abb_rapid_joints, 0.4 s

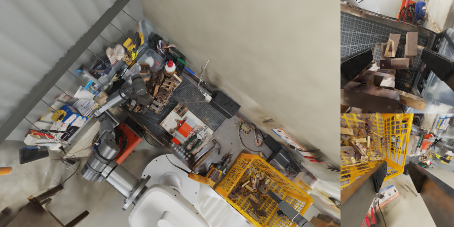R joints 151 -41 -97 -105 106 116 -126, 375 -360 341, 17 62 -77, -6 78 62, 40. L joints -101 -59 103 -113 -49 127 136, 321 543 53, -30 -7 -95, -23 97 0, 94. Camera 235 189 1533, 12 10 -99, 62 -78 0
T_ROB_R: MoveAbsJ [150.9,-40.7,-97.5,-104.6,105.5,115.6,-126.2], vmax, fine, tool0;
T_ROB_R: g_MoveTo 39.8;
T_ROB_L: MoveAbsJ [-101.4,-58.8,102.8,-112.5,-49.5,126.9,135.7], vmax, fine, tool0;
T_ROB_L: g_MoveTo 94.0;

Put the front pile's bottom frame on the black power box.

T_ROB_R: MoveAbsJ [150.7,-40.6,-97.6,-104.7,105.2,115.6,-126.2], vmax, fine, tool0;
T_ROB_L: MoveAbsJ [-98.9,-58.9,103.3,-111.7,-47.7,124.2,137.1], vmax, fine, tool0;
